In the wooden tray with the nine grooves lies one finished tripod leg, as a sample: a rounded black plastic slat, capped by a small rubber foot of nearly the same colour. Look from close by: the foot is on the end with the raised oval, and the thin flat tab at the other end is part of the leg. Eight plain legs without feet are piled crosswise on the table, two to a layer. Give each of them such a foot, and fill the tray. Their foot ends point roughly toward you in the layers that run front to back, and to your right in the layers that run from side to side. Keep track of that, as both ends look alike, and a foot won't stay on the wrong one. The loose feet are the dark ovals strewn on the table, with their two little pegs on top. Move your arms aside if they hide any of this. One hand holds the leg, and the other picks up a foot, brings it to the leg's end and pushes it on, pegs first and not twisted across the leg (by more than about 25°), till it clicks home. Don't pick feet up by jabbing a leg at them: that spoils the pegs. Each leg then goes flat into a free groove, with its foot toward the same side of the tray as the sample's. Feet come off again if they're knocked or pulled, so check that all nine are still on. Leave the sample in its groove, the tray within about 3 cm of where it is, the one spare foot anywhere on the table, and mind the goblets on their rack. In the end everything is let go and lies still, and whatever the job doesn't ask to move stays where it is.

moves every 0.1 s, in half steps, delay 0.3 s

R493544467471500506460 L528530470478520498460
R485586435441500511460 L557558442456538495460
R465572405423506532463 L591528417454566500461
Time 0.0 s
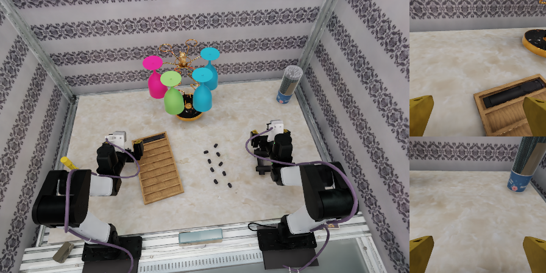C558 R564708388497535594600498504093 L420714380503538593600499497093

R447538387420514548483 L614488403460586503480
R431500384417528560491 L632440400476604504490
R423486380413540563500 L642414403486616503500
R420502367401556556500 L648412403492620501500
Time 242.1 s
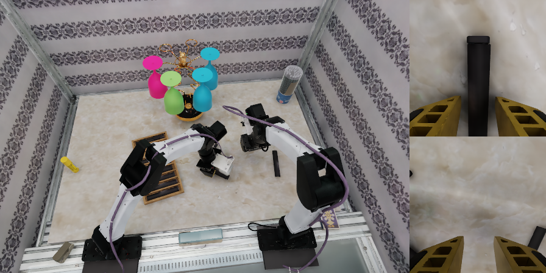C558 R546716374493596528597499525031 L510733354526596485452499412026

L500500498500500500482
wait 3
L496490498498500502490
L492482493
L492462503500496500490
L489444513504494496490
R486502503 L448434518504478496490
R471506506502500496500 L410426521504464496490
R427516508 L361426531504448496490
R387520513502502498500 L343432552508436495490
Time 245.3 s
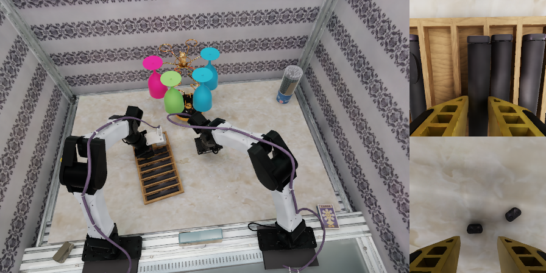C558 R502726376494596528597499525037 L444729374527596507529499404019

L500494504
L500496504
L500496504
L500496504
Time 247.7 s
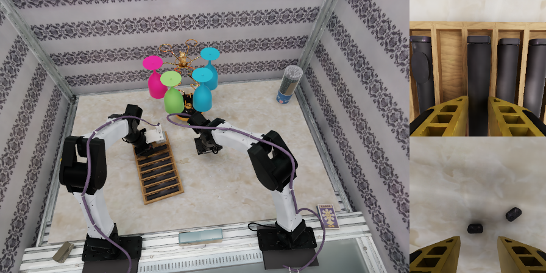C558 R502726376493596528597499525037 L444728376528596510532500405019

L501508492
L501504492
L500502494
hold
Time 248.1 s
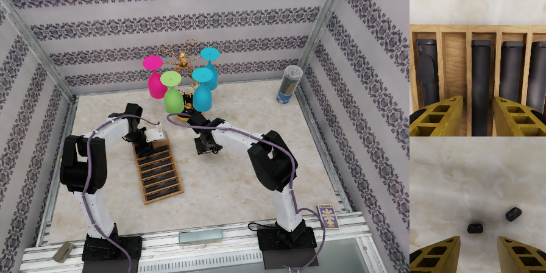C558 R502726376493596528597499525037 L444728377528596510532501405030

hold
hold
R492506503502496502500 L502492496498500498505
R487512507504494502500 L505482490496500498505
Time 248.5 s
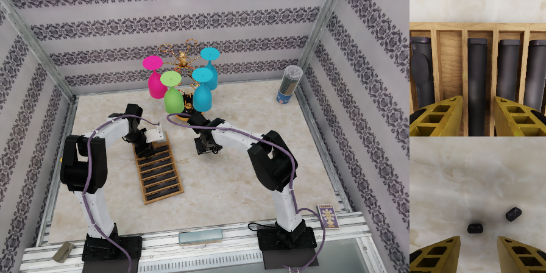C558 R502726376493596528597499525037 L444728376528596508531499405030

R490526505502490502500 L520452500505500486500
R490536505502488502500 L533424509516502475500
R492536503502492502500 L555390488528500456500
R498534500500494500500 L573356466537498439500
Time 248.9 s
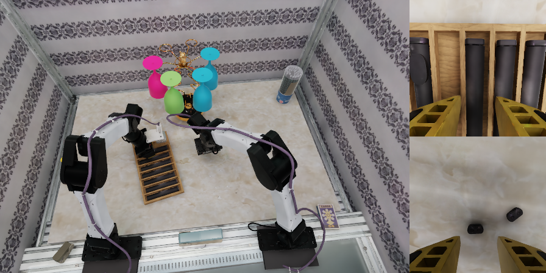C558 R502727376494596528597499526037 L444728376529595507531497405034

R500526498 L582346426540498425500
R500520498 L588352407537500417500
R500514498 L584378404528502422500
R500514498 L579394408522504427500
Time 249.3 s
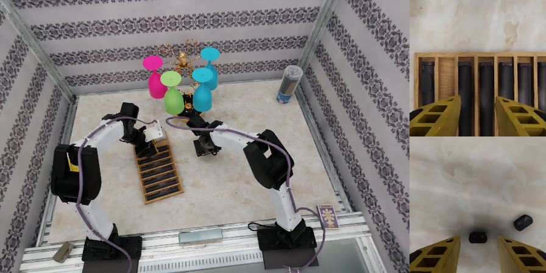C558 R501731377493596528596498529037 L451715371547587515530500405034

R502514496 L561420435514504445500
R502514496 L548440452509506459500
R502512498 L532460480506504472500
R498504500 L519476489505502482500
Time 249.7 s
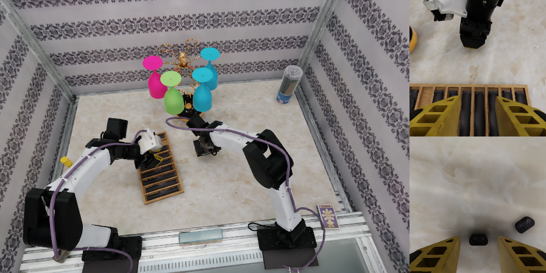C558 R500732377493596528596498529037 L461699354573564524531500405034

L515484493507500489500
L510486495507500492500
L510488495506500494500
L508486495508500495500
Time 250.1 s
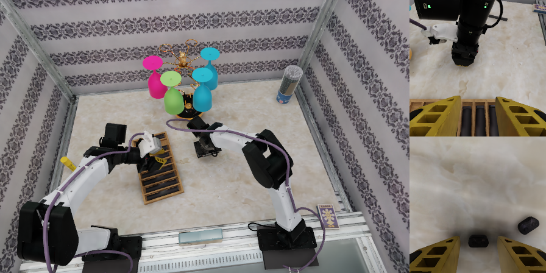C558 R501733377493596528595499530037 L465694351580555523530497405034

L506488496508500495500
L504492500506500496500
L502494502
hold
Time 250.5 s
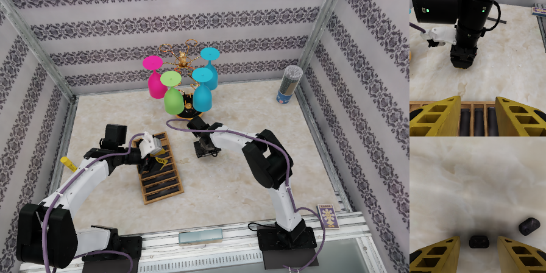C558 R500733377492596528595499530037 L466694350581553524530498405034

hold
hold
R502500500500500500475
R502500500500500500475
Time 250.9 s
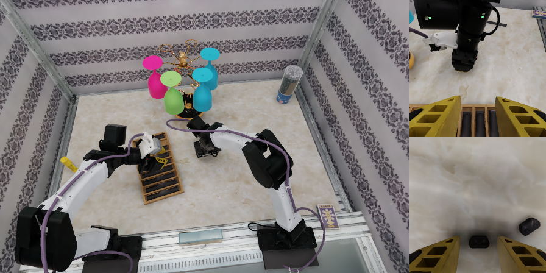C558 R500733377492596528595499530037 L466692350582551525530500405034

R502500500500500500486
R500500500500500500495
R500500500500500500495
R500498500500500500495
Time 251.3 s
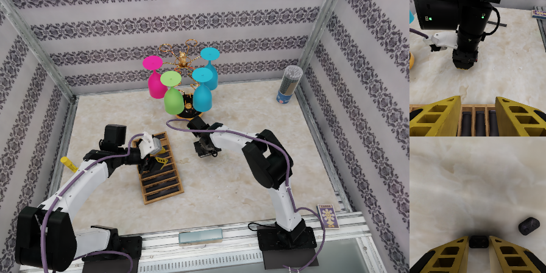C558 R501733376493596528595499530018 L466692350582551525530500405034

R500500500500500500505
hold
R500490496498500502500
R501480490
R480446496503502518500
R460410503507502537500
R450368498515512569500
R444330498520524598500
R449312486518532624500 L514504503500506500500
R449304488517534642500 L528504504500510498500
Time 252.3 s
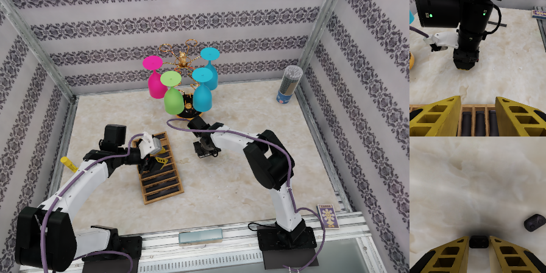C558 R499731375486595526595505531018 L466692350582551525530500405034

R456310474512524651500 L557512511502522500500
R459306465510510657500 L580516522502530500500
R467320455506494649500 L594510533506532498500
R476326448507482643500 L597498542514530497500
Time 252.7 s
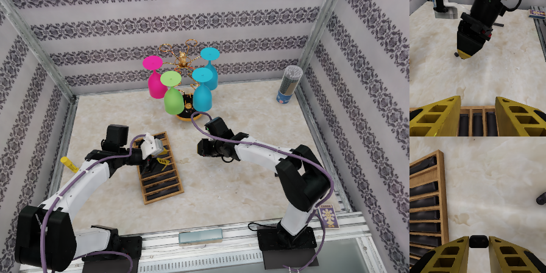C558 R497713368447577536585551517018 L469693349583552522526499404034

R484368449497478620500 L582488534514520495500
R490406449486476601500 L566486529512512495500
R493440461482478575500 L542486525508506495500
R494456473486482555500 L530488528506500496500
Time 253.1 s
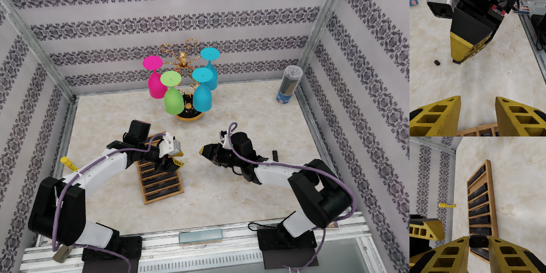C558 R496703359415536537542591507018 L483698350584554506510495401034

R493432489501488540500 L520490530506498496500
R496430498510492529500 L514490527504496498500
R500442500513496519500 L512492529506496498500
R500456502511498515500 L510492529504496498500
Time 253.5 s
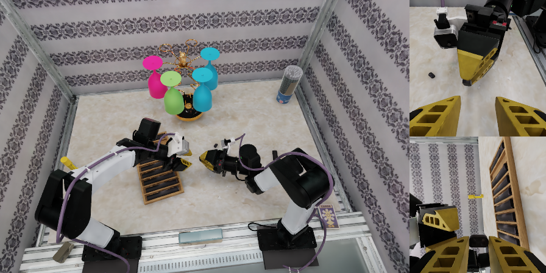C558 R495703354405514528512599493018 L489698349585552502504497400034

R500462502511498513500 L510492529506496498500
R500466502509500511500 L510492529506496498500
R502474502508500507500 L506494523
R502482502506500504500 L503496516
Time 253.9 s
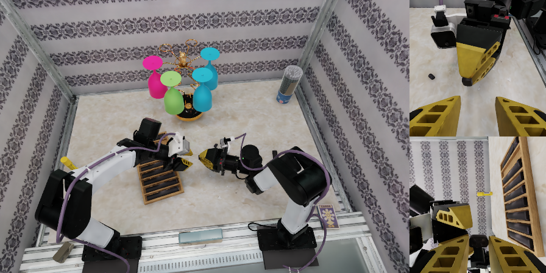C558 R495699353404507526506600494018 L489698350585552502504497400034

R500488502 L501500510
R500490502 L500502506
R500492502
R500496502
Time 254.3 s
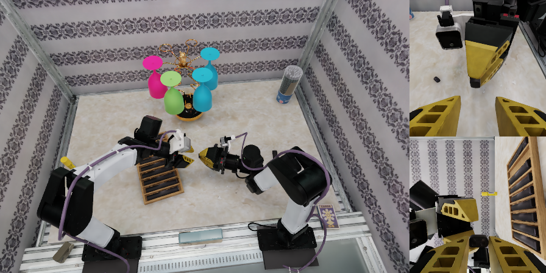C558 R495697354404503526502600497018 L490697352586551504505499400034

R500496502
R500496502
R498496502
R498496502
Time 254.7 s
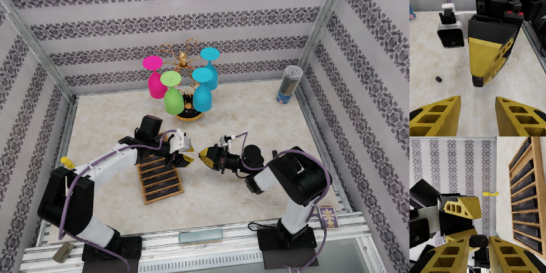C558 R495696354404502526502600497018 L490697353586551505506500400034

R500496502
hold
R500496502
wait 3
L506500502
L512502505502500500500
L520502506
L528502502500500500500
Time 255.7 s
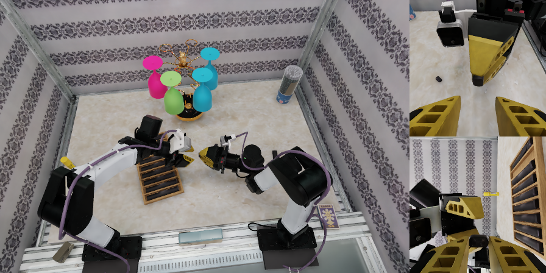C558 R495695354404502526501600498018 L490697353586551505506500400035

L526498502
L522496504
L512494505
L508494505
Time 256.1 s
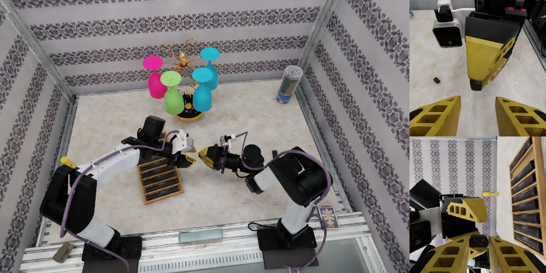C558 R495695354404502526502600498018 L492698353585552504506499400035

L506494504
L506496504
L506496504
L506496502
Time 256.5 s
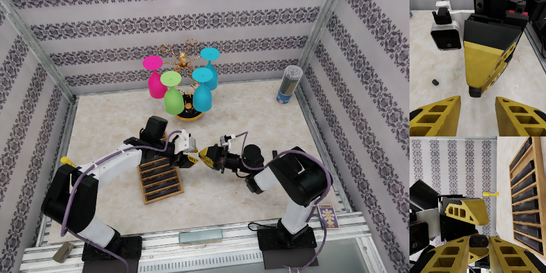C558 R495695354404502526502600498018 L494698353585552504506499400035

L504498502
hold
hold
hold
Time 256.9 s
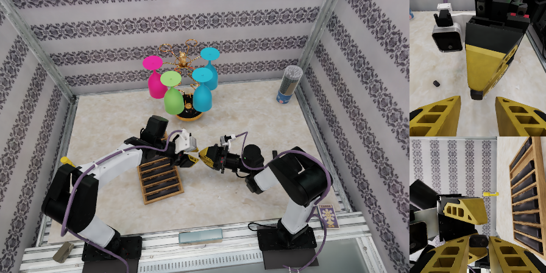C558 R495695354404502526502600498018 L495698353585552505506499400035

L500500500500500500472
L500500500500502500472
L500500500500502500487
hold
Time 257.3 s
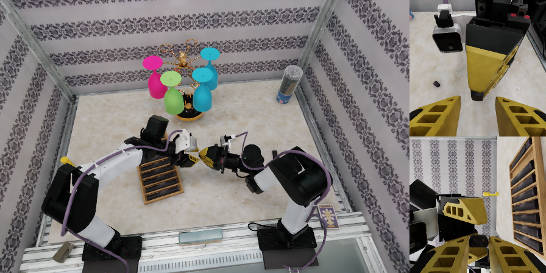C558 R495695354404502526502600498018 L495698353586552505506500400027

hold
hold
hold
hold
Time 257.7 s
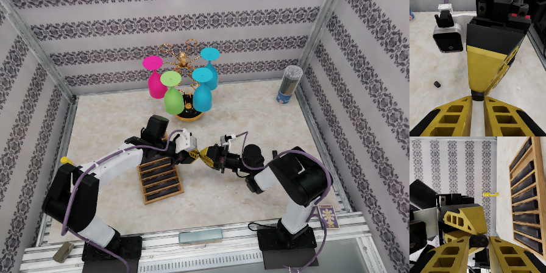C558 R495695354404502526502600498018 L495698354585552505506500400010

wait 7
L500500496
hold
hold
hold
R500500500498500500521
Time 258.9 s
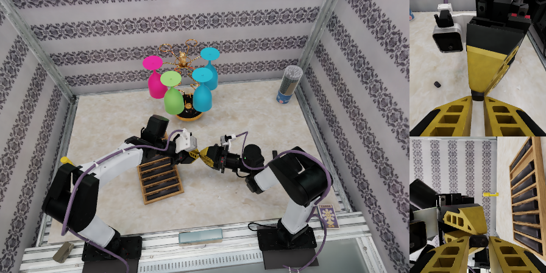C558 R495695354404502526502600498018 L495698354585552505506500400010

R500500500498500500521
R500502500498500500513
R500502500
L498502504
L498502504
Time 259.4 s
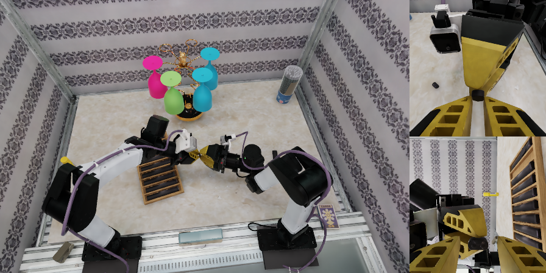C558 R495695354404502526502600498037 L495697353586551503504499400010

R504506496 L492496499498498500500
R511510493496496498500 L486490495498500498500
R533542493483502489500 L476470504499494490500
R555574494468508479500 L465448513504490480500
R585592491461520463500 L453440514486474469500
R600600484458526451500 L450438504469460457500
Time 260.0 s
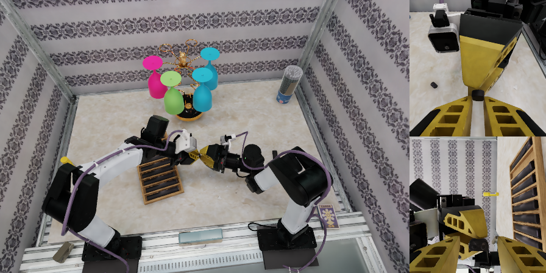C558 R496695354404502526502600498037 L495697353586551503504498400010

R610582477469528437500 L448450492442454447500
R618578473474530426500 L451454488424452440500
R631588470471526411500 L451452490413456433500
R641592471466522401500 L449448488407460431500
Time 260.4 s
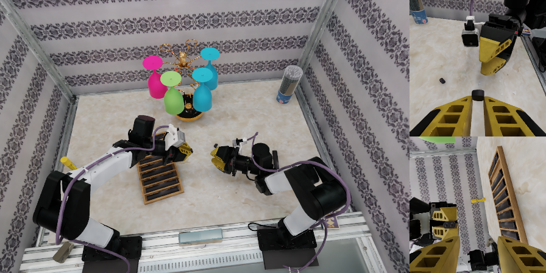C558 R507701355408519535514598484037 L487693354591541511518487402010

R652588478458508390500 L447448486403468430500
R663582473453498382500 L445450482399474430500
R669584465439476381500 L445464484393478433500
R672594453425460384500 L447488486382482439500
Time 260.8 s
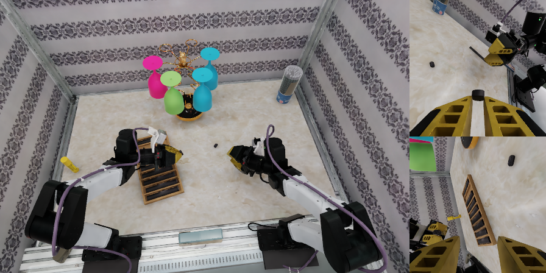C558 R525702356427550548544587476037 L478693352595522521530438427010

R670600451410442397500 L459500489398486450500
R665592449403430410500 L469498490419490462500
R643584461407424435500 L483484491456494474500
R627576470411424453500 L491480491479496484500
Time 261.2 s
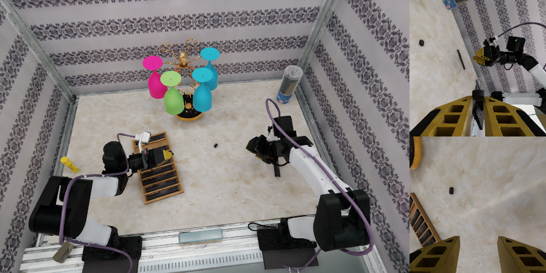C558 R549708362464587532581547465037 L470692351596507526514404475010

R595560465426438472500 L495486492493496491500
R567544461439452483500 L494494494496496496500
R538524449454468492500 L494498496
R520514447464480495500 L494500496
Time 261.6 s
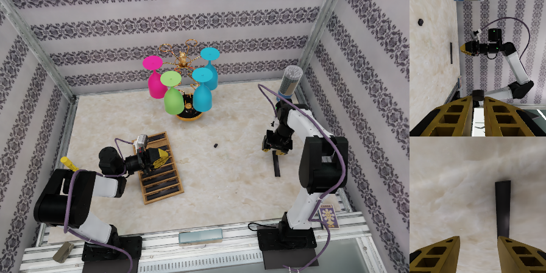C558 R569720368491599493598507483037 L468691351596502527502400501010

R512512447468488497500 L494500498
R510512451470492498500 L496498500
R508514454472494498500 L496496502
R507514456472496498500 L498496504
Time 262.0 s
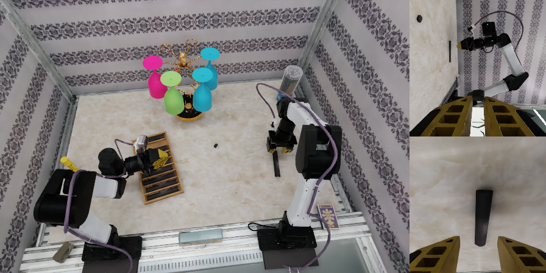C558 R574722369498598482600501496037 L468691350596502527501400503010

R507512460476498498500 L498498504
R504506468482498499500
R504498480490500499500 L500498504
R501498488
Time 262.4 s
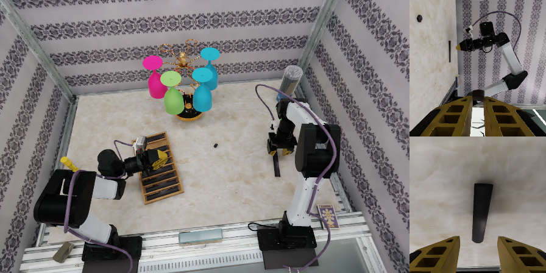C558 R575724366499597475600501500037 L468691350596501527501400502010

R498500494
hold
hold
hold
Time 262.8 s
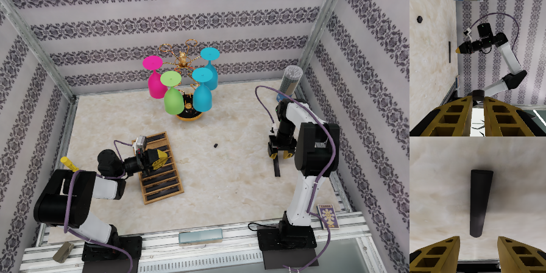C558 R576724363500595470600500500037 L467691350596501528501400502010

hold
R500510506504504500500
R499520510506506500500
R500534506504508500500
R500548502504510500500
R498554498502510500500
R498550498502508500500
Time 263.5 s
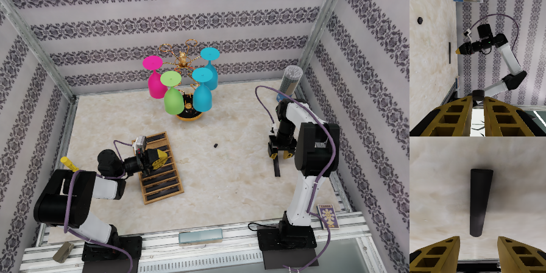C558 R576724363500595470600500500037 L467691350596501528501400502010

R496538504504508500500
R496530506504506500500
R496522506504506502500
R496518506504504502500
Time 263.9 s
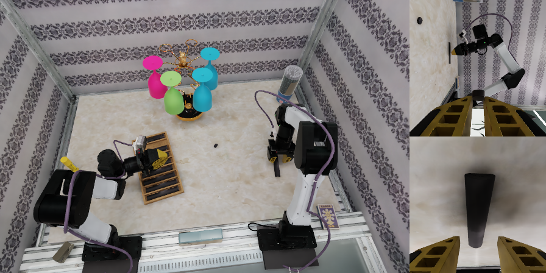C558 R576730361500595468600499498037 L467691350596501528501400502010

R496516504504504502500
R496514502504504502500
R496514502
R496514502
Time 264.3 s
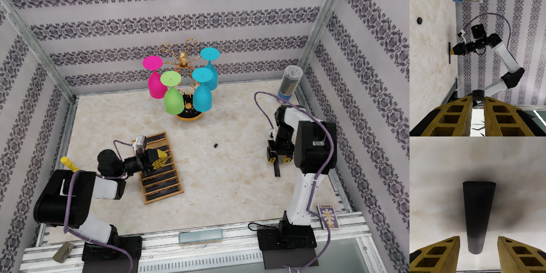C558 R576732362500595468600499497037 L467691350596501528501400502010

R498510504
R498506504
R498504502
R496502500
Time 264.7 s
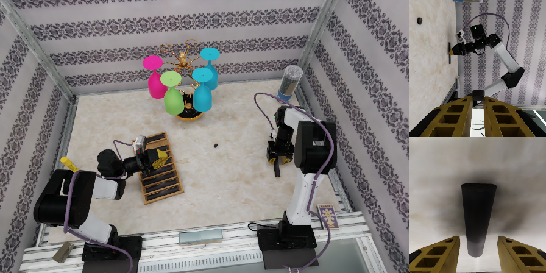C558 R576733362500595469600499497037 L467691350596501528501400502010

hold
hold
R498500500498500500462
R498500500498500500462
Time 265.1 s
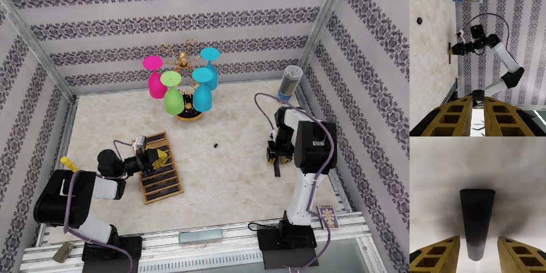C558 R576733362500595470600499496037 L467691350596501528501400502010

R500498500498500500482
R500498500500500500482
R500498500500500500482
hold
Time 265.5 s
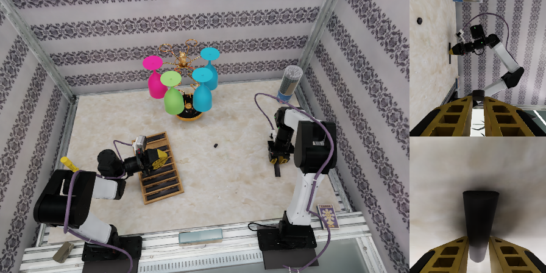C558 R576734362499595470600500495019 L467691350596501528501400502010

hold
R499484492496500500490 L516500505502498498500
R495470482492500501490 L531500510506496498500
R479444488496510504490 L578516506504506498500
R464420499502518506490 L618532501502516498500
R421400508510546503490 L649544498500524500500
R383384507514568499490 L659546496502526500500
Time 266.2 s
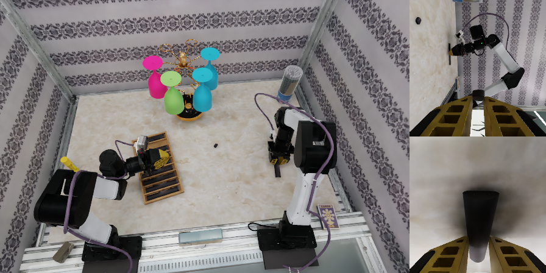C558 R575733361498595467600500495019 L470691350596501528501400502010

R346378500512592499490 L650536502504522498500
R330378497508610501490 L640534505506520498500
R338390497500618502490 L605524512506510496500
R348396498496620502490 L577518518504506498500
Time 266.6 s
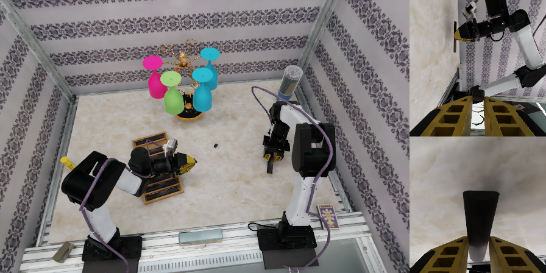C558 R564723362493595471597500474019 L495699347599503510503400505010

R386416499494598502490 L543518517
R420430498496578502490 L527516516
R460446497498550504490 L515520509
R484454499502532502490 L512524505
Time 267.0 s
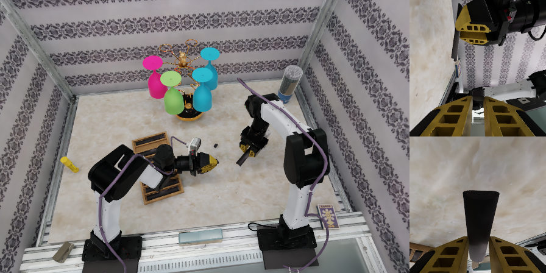C558 R539711362482596479573498432019 L512701348600501501501400501010

R492458499506516504490 L508524505
R494460500508508505490 L508524505
R494460502510504505490 L508522503
R494460500510502505490 L508522503
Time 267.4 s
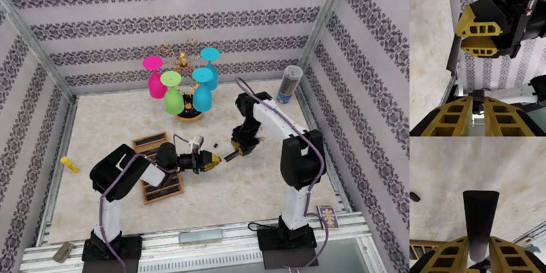C558 R532708362478595479554494416019 L514700349600501501501400500010

R496464502510500505490 L506516502
R498478502506500502490 L504508500
R500494500
R500504500
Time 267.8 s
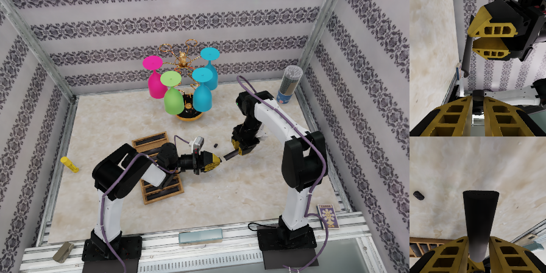C558 R532705362477596482551496414019 L515703349600502501502400502010

R500506500
R500506500
R500506500
R500506500
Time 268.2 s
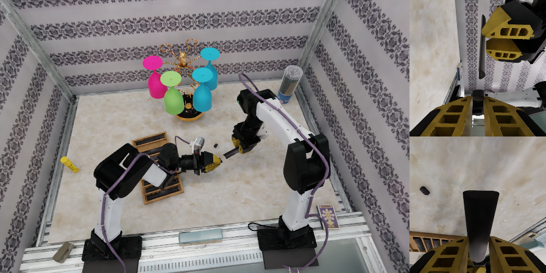C558 R532703362476596484551498414019 L515703349600503502503400502010

R500506500
R500506500
R500506500
R500506500 L500496500
R500504500 L500496502502498498500
R500504500 L500496504
R496504498500498500490 L500496504
R492504495500496500490
R485504493500494500490
R479504488500492500490
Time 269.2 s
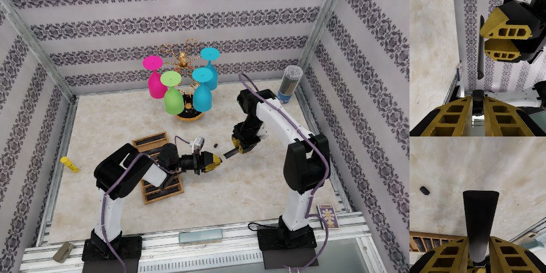C558 R532703362476596484551498414019 L515703349600502502502400502010

R481504490500492500490
R487504493500494500490
R492504495
R494504498
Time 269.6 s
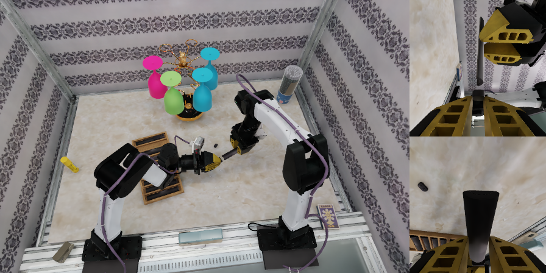C558 R530703361476596483553498415019 L515703349600502502502400501010

R494504498
R494504498
R496504498
R496504498
R496504498
R496504498
R496504498
R496504498
R496504498
R498502498
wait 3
